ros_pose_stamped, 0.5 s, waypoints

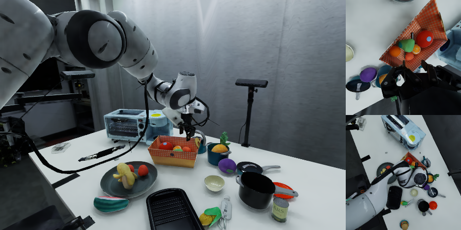R 767 102 149, 22 24 -95, 28 91 29, 60. Camera 110 -418 499, 71 65 -27, 66 -75 -5
pose: {position: {x: 0.7668, y: 0.1021, z: 0.1492}, orientation: {x: 0.157, y: 0.974, z: 0.135, w: 0.091}}
gripper: {position: 0.0603}

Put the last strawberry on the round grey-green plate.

pose: {position: {x: 0.7830, y: 0.0992, z: 0.1321}, orientation: {x: 0.156, y: 0.974, z: 0.135, w: 0.091}}
gripper: {position: 0.0599}
